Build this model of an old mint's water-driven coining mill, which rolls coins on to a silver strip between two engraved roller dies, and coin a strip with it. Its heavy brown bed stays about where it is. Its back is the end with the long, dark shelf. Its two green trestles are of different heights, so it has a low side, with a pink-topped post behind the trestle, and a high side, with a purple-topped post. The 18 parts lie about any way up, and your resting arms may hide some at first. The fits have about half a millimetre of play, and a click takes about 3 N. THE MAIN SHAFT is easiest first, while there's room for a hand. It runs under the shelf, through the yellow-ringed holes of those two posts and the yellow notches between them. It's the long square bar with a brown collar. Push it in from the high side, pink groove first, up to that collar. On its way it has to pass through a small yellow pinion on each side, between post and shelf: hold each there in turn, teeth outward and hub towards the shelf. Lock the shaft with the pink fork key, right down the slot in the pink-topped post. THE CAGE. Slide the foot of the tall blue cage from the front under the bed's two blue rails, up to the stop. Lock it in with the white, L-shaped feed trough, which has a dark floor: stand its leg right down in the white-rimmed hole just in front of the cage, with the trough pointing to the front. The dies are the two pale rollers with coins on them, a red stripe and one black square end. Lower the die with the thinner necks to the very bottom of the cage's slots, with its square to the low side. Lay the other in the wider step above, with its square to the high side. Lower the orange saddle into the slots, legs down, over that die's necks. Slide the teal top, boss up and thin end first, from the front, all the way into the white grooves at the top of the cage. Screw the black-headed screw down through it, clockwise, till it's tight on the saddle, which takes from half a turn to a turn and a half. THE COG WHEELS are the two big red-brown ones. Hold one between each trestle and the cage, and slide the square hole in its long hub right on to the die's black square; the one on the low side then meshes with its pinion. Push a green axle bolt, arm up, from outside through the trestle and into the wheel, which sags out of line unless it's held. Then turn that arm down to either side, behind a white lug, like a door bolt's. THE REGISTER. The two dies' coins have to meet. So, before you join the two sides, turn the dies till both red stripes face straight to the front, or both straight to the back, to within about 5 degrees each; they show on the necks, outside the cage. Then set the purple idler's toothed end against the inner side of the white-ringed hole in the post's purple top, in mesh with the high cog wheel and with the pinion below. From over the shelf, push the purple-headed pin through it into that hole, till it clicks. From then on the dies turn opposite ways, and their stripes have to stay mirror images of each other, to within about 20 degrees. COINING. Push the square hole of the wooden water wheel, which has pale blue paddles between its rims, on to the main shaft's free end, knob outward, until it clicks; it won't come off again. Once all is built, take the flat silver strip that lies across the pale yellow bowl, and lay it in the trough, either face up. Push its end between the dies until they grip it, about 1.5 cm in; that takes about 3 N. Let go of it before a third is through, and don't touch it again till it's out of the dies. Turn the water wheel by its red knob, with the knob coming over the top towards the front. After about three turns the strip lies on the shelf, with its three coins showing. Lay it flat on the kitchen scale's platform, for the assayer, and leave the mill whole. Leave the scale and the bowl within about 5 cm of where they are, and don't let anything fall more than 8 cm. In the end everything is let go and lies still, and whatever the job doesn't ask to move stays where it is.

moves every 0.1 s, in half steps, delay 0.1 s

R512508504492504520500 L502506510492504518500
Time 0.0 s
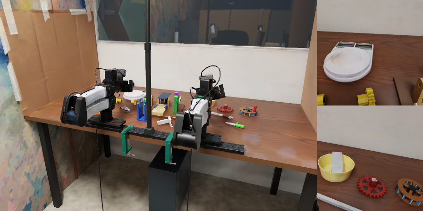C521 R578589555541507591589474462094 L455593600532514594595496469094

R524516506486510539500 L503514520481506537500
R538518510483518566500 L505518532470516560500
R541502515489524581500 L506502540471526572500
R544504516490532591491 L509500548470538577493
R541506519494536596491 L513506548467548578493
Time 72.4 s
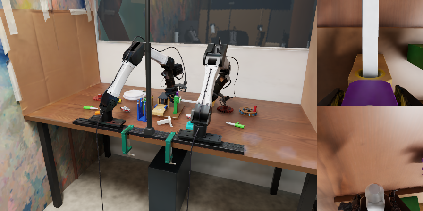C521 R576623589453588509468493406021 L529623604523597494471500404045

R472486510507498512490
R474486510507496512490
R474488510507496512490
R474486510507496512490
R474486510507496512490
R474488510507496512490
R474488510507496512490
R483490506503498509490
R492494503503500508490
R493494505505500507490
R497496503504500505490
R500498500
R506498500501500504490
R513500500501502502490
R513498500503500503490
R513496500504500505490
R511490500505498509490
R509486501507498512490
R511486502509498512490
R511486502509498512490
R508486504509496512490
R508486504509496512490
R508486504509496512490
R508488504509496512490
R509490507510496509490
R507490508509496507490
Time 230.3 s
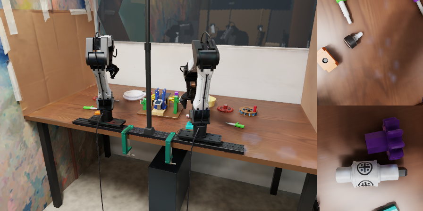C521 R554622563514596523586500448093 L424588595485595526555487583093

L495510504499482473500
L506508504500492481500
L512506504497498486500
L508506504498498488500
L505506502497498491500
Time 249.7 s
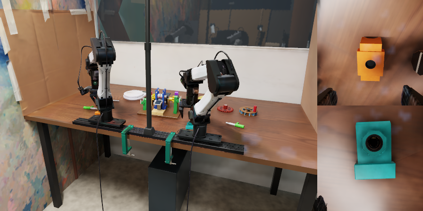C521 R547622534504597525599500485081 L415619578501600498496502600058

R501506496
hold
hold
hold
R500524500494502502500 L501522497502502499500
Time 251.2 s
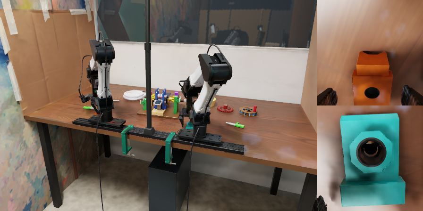C521 R548635535504598519599498485081 L415631578501600499496501600058

R499512503 L503510503
R498506501 L503506501
hold
hold
hold
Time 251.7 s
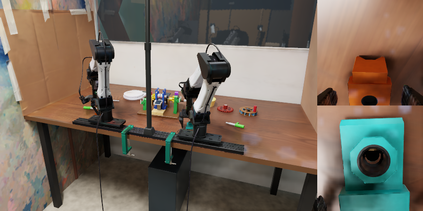C521 R548637536504598519599499486081 L415633578501600500496500600058

R498500501501500502460 L503500501502502499460
R498500501501500502460 L503500501502502499460
R500500500501500502460 L503500501502502499464
R500500500501500502460 L503500501502502499469
R500500500500500500460 L503500501502502499469
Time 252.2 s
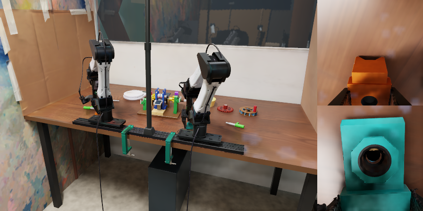C521 R548637536503598519599499486052 L415633578501600500496500600032

R500500500500500500460 L503500501502502499469
hold
hold
hold
hold
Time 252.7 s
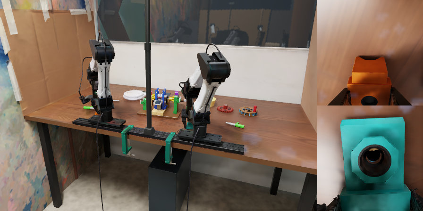C521 R548637536503598519599499486052 L415633578500600500497500600032

R499478498 L502468499
R499456498 L502436499
R496456508 L501390515517510505490
R493462528511500502490 L495358540536522510490
R495474527509500501490 L504340545550538514490
R495480521507500502490 L515338541553550517490
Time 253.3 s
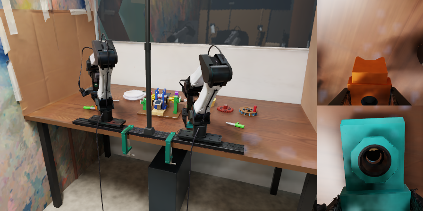C521 R548634533504598517599499486052 L417617577501600506502494600032

R497480520506500500490 L527338539554566521490
R496480518 L537338538556576525490
R497484516 L546344534553584530490
R500490511 L555350529550590533490
R499494504 L563366522543596536490
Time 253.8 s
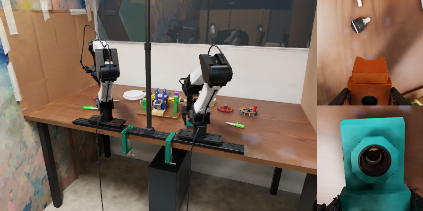C521 R548632535503598519599499486052 L424587582498591542546464581032

R501498502 L567382516536598536490
L574404511528600537490
L577416508524602536490
L582436504517602536490
L582450504513602536490
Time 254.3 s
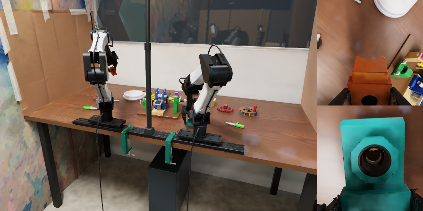C521 R548632535503598519599499486052 L440568585514581556591467525032

L584468502507600538490
L584476502508600540490
L584486502506598540490
L584492502507596542490
L587500505507594544490
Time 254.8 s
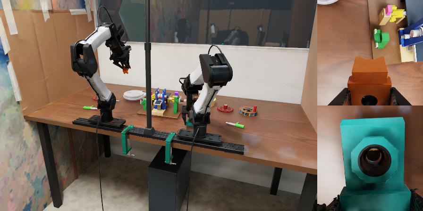C521 R548632536504598520599499485052 L460566584531587539589487457032

L587504507508594546490
L591510510510592545490
L594514513510592545490
L600516517511594543490
L604518524512596540490
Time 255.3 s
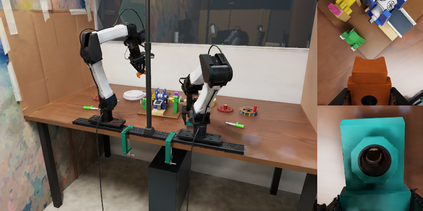C521 R548632536504598520599499485052 L482573584522596517544506410032

L610532533510596539490
L613544536507596538490
L593562541506578528490
L573572542507560519490
L541554536495536510490
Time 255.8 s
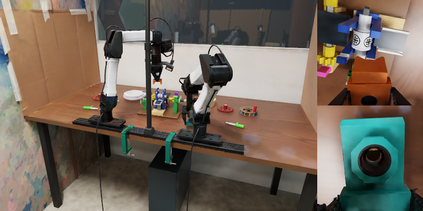C521 R548632536504598520599499485052 L504586588505600508485509402032

L517538528483518511490
L509516518485510505490
L508498516493504498490
L510488509
L510488509
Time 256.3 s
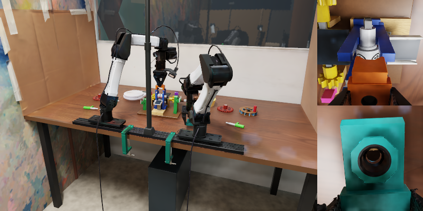C521 R548632536504598520599499485052 L507594592499600501473501404032

L508488510
L508488510
L505492509
L502498506
hold
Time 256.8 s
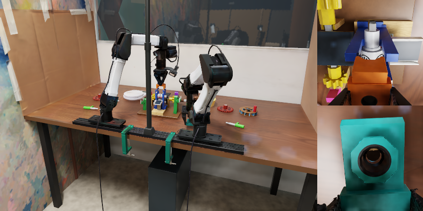C521 R548632536504598520599499485052 L508593593501600502472502404031

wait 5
L497504499498498501490
L495508498
L495508498496500501490
L496508495
L496508495
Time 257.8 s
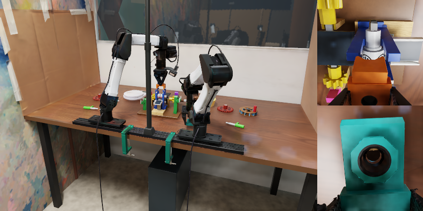C521 R548632536504598520599499485052 L508593593501600501473501404031

L498508494
L496506495
L496506495
L496506495
L496506495
L496506495
L496506495
L497504497
hold
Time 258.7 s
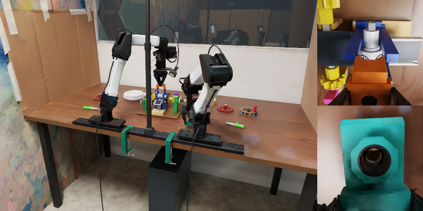C521 R548632536504598520599499485052 L507594593501600500473500404031

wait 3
L501500497
L502502493
L502504493
L502504495
L501502497
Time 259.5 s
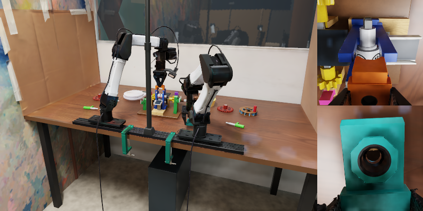C521 R548632536504598520599499485052 L507595592499600499473498404031

L501504497504500499490
L501506497
L499504496
L499506496
L501508496
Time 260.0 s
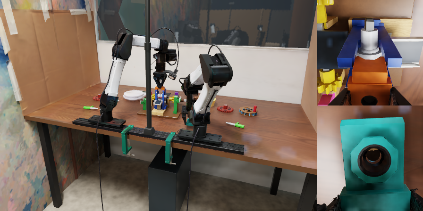C521 R548632536504598520599499485052 L507598592499600499473499404031

L501508496
L500510494
L500516494
L500522494
L500522494
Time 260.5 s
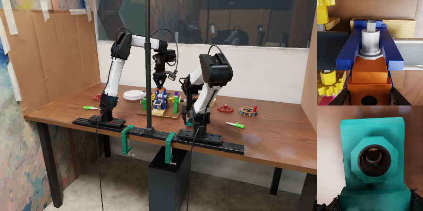C521 R548632536504598520599499485052 L506598592501600501473501404031

L500528494
L501534496498500505490
L501536496496500506490
L501540497496500506490
L503544497496500506490
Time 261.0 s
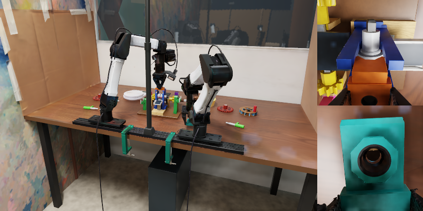C521 R548632536504598520599499485052 L506598592502600502473502404031

L503544497496500506490
L501544497496500506490
L501544497496500508490
L501544497496500508490
L502544499495500508490
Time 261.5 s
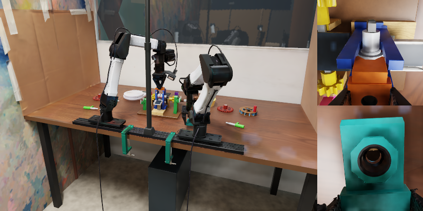C521 R548632536504598520599499485052 L506598592503600502473503404031

L501544497495500508490
L504544499496500508490
L504544499496500508490
L501544497495500508490
L501544497495500508490
L502544499495500508490
L502544499496500508490
L501544497496500508490
L500500500500500500490
hold
hold
L504502499
L502502499
L500500500
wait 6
L504500499
L508500497
L508500497
L506500498
L506500500
L504500501
L504500501
L506500500
L504500501
L504500501
L504500501
L504500499
L504500501
L504500501
hold
hold
hold
hold
L506500498
L509498497
L508498497
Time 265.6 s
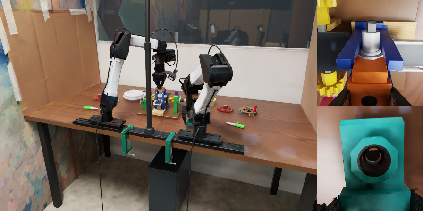C521 R548632536504598520599499485052 L507598592503600502473503404031

L504496499
L500490500
L500490500
L500490500
L500490500
L502490499
L502490499
L502492499
L500494500
